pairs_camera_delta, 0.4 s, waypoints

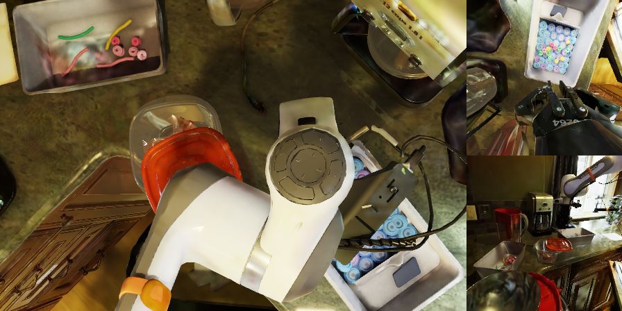R 123 34 847, 17 8 98, -64 76 5, 28. Camera 999, -16 -5 -99

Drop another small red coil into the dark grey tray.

position x=+72 y=+66 z=-1 rotation rx=+0.3 ry=-1.3 rz=-5.6 grip=+1
